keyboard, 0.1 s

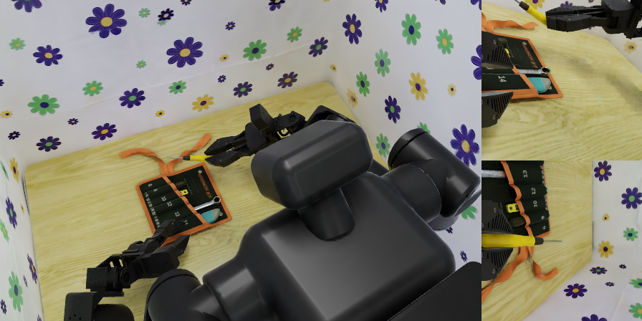R -76 1020 753, -88 48 -5, -10 -9 99, 17. L -144 1048 543, 42 52 74, 28 71 -65, 28. Camera 1108, 0 81 59, 100 0 0

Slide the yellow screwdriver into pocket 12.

R> d8 f7 s6 q3 l2 x17
